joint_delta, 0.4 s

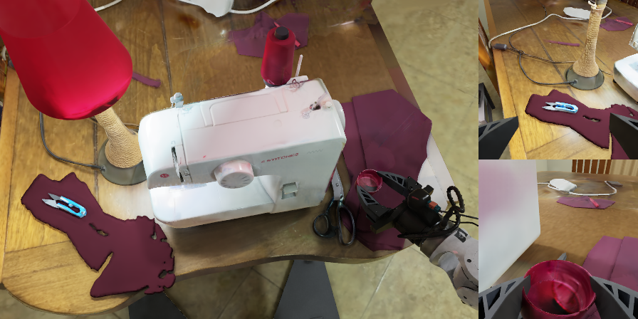R joints -66 6 -2 -114 59 -42 -14, 333 -317 79, 87 37 -32, 39 -92 1, 51. L joints 130 -63 -166 -127 -17 48 -82, 259 412 274, 75 -33 -57, -39 -92 1, 90. Camera 106 3 796, 42 -8 -91, -18 -98 0

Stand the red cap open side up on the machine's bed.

R477512472425392504430486
